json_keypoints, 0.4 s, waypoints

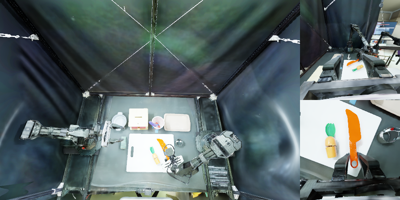R -108 -142 48, 42 19 -89, 40 -91 0, 22. L 8 162 310, 2 -100 9, -99 -1 10, 62. Camera -165 9 1134, 44 -1 -90, 2 -100 2
{"right": {"points": [-158.9, -165.0, 154.6, -116.6, -122.6, 48.5, -99.6, -161.3, 48.3]}, "left": {"points": [5.9, 281.4, 299.2, -32.7, 161.6, 314.3, 48.4, 162.2, 305.8]}}

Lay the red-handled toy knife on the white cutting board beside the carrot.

{"right": {"points": [-160.7, -167.7, 135.0, -113.9, -129.9, 30.0, -100.6, -158.2, 30.3]}, "left": {"points": [5.9, 281.4, 299.3, -32.8, 161.6, 314.3, 48.4, 162.1, 305.9]}}
